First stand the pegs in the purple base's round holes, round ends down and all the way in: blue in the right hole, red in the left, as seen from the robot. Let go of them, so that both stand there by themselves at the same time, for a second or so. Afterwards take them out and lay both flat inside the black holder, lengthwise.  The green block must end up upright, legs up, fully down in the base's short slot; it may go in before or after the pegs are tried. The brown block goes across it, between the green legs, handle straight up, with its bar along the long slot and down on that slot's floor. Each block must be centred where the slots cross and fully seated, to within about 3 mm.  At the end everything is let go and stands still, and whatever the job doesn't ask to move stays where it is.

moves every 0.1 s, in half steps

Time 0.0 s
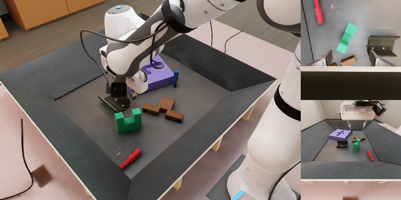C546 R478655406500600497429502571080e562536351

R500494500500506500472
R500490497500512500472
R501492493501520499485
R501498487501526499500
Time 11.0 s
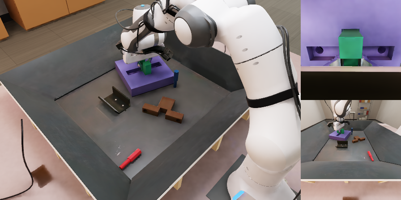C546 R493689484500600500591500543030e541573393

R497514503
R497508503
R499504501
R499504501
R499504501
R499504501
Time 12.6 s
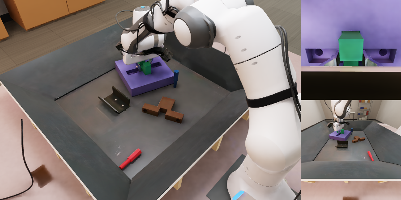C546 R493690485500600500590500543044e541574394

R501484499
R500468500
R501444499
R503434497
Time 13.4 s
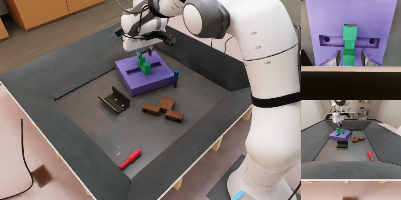C546 R494670484500600500588500547044e545564388

R557496472500480500500
R553496476501480501500
R550496471500474500500
R550498471500478500500
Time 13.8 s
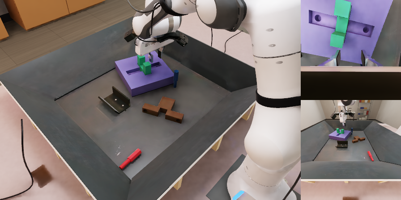C546 R508670477500600500577500563044e552555383

R553498473501480501500
R555502472501476501500
R550504474500480500500
R548504476500482500500
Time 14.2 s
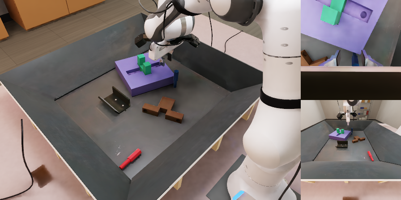C546 R519670472501600500566500575044e558550380

R536504479501480501500
R536506479501484501500
R532504484500488500500
R517502491500492500500
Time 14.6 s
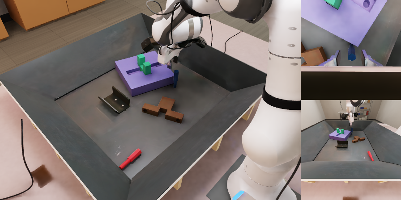C546 R525671468500600500558500581044e561547378

R511506494501494501500
R513508493501494501500
R515508493500494500500
R511506494
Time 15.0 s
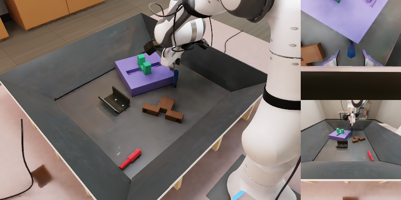C546 R528672467500600500554500584044e562547377

R510506496500496500500
R511508494501494501500
R513506495
R506502497
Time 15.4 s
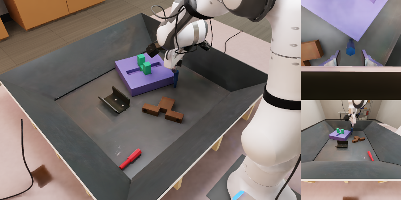C546 R530674466500600500552500585044e562546377

hold
hold
hold
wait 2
R500514500
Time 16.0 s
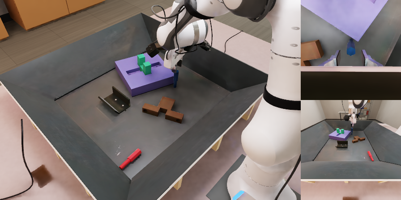C546 R530674465500600500552500585044e563546377

R500528500
R500542500
R499544501
R497530503
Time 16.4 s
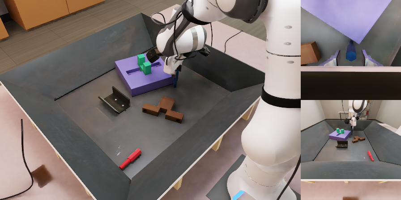C546 R530681465500600500552500585044e561549381

R497520503
R499508501
hold
R500502500500498500460
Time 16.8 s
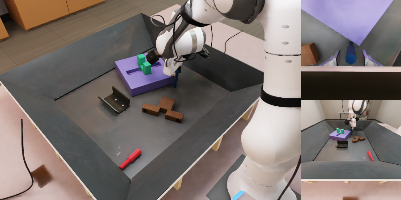C546 R530683466500600500552500586037e560550382

R500500500500498500460
R500500500500500500470
R500502500500500500480
R500500500500500500480
R500500500500500500480
R500486500
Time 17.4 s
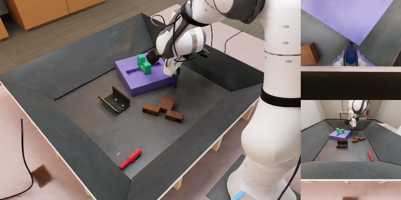C546 R530683466500600500552500586020e560550381

R500470500
R500448500
R503438497
R503436497
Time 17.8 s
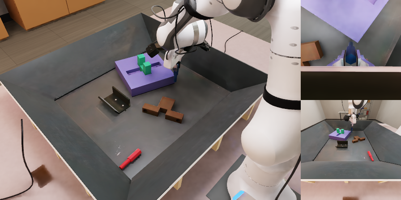C546 R530673466499600501552500586020e562547377

R501436499500498497490
R481444526500492497490
R460450553499488499490
R450478566497488500490
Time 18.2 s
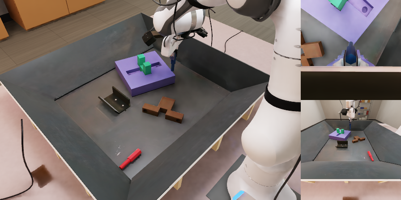C546 R525661473500600501546499589020e563546376

R455498562497490500490
R460508553499492499490
R463508550499492499490
R466508545499492499490
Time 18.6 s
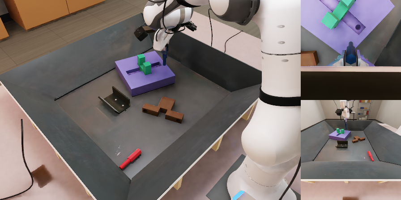C546 R516663483500600500540500592020e558553384

R474512539500494500490
R478508532
R486502520500496500490
R489506514
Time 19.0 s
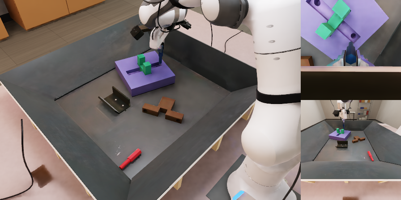C546 R512665489500600501537499593020e555558389

R492510511499496499490
R492512511
R492508511499496499490
R493504510
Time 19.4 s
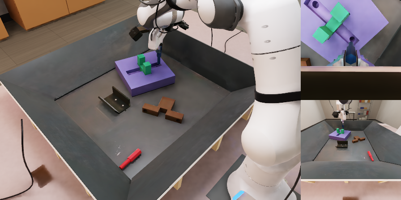C546 R510667491500600500535500594020e554561391

R493506510
R495508511500498500490
R497504506
hold
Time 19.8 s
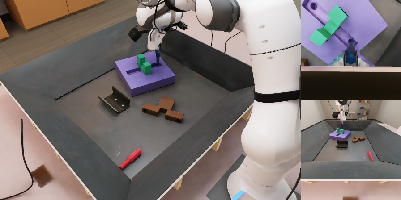C546 R509669493500600500534500594020e553563393

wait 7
R500506500
R500512500
R499514501
R497516503
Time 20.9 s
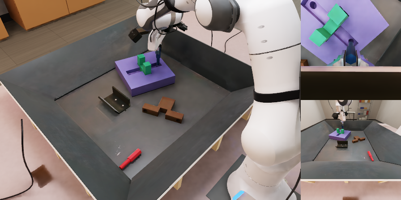C546 R510670493501600500534500594020e553564393

R497516503
R499514501
R499514501
R499514501
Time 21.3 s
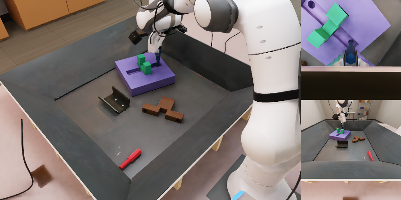C546 R510672493501600500534500594020e553564394

R497514503
R497516503
R497516503
R497514503
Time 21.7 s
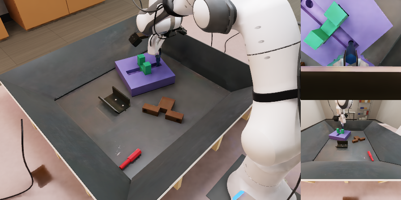C546 R510675493501600500534500594020e552566394

R497514503
R497514503
R497514503
R497516503
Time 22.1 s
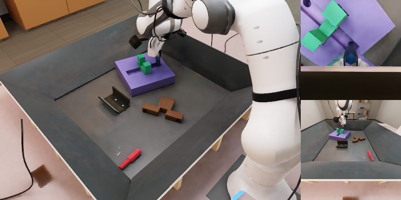C546 R510678493501600500534500594020e552567395

R497516503
R497514503
R497514503
R497514503
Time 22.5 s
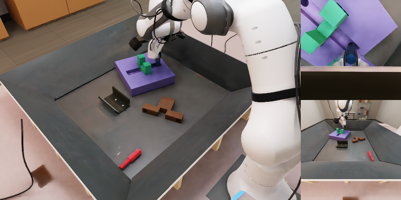C546 R510680493501600500534500594020e552568396

R497514503
R497508503
R499506501
R499506501
R499506501
R499506501
R499506501
R499506501
R499506501
R499506501500500500516
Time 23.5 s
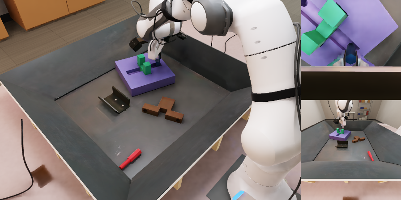C546 R510681493501600500534500594021e551569396

R499506501500500500516
R499504501500500500513
R499496501
R499492499
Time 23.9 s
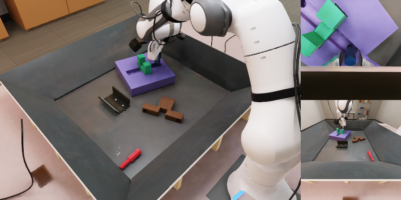C546 R509682493500600500534500594035e551569397

hold
hold
R500482500
R500462500
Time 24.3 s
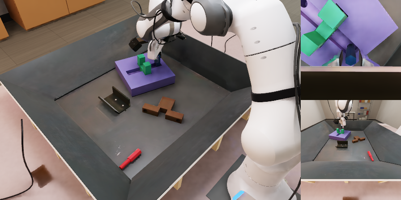C546 R509680493500600500534500594035e552568396

R498438484500496503500
R496430466499492504500
R492456442497488509500
R489482431496484510500
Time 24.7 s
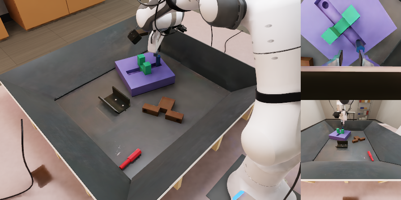C546 R507668485496600499527502596035e555559389

R489502428497482511500
R495500456499488507500
R495494453499488507500
R492498445499484510500
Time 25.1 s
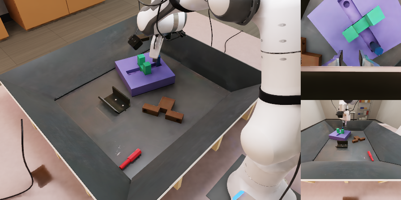C546 R505668474491599496516505599035e558553384

R487502424499482513500
R493500452500488508500
R493500455499488507510
R490504446497484509510
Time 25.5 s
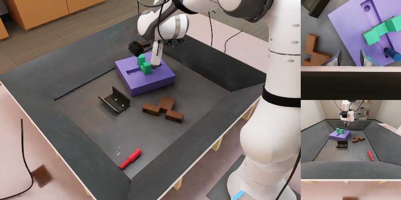C546 R503669462485599493505507600042e560549379

R487504424497482511505
R493500452500488508500
R495502456499488507500
R490506446497484509500
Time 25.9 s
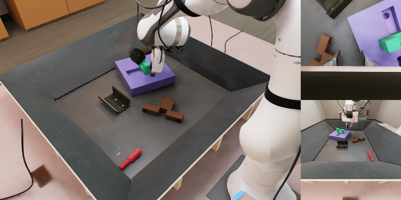C546 R501670450480597490493509599044e562545375

R487508424497482511500
R493500452500490508500
R495502456499490507500
R490506446497484509500
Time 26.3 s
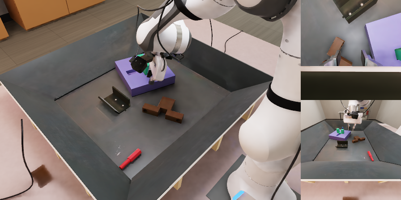C546 R499671439475596486482510598044e564543371

R486510425497480511500
R493504452500488508500
R495504456500490508500
R490508446497484509500
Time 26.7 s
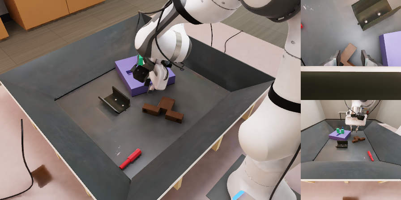C546 R497672427471594482471510595044e564541367

R486512425497482511500
R492506453499490507500
R495506456499490507500
R492508448499484510500
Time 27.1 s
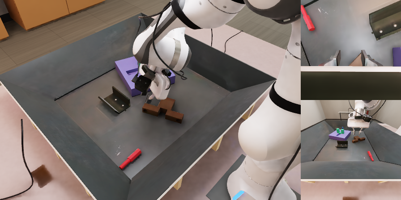C546 R495674415468592477460509591044e564540364

R487512427497482511500
R492506453499488507500
R493508458499488507500
R489512448499486510500
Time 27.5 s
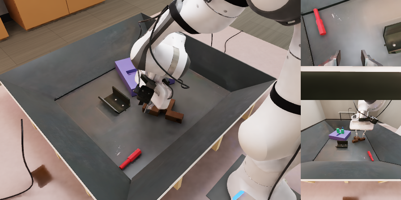C546 R493676404465589471450508586044e564539362

R487518427497482511500
R491510455500488506500
R491510461499490507500
R490514449499486510500
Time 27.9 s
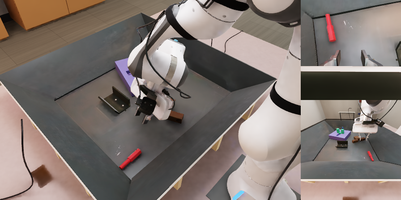C546 R491679392463587466441506580044e562539361

R487522427497482511500
R491516455500490506500
R491518461500490506500
R491522458499488507500
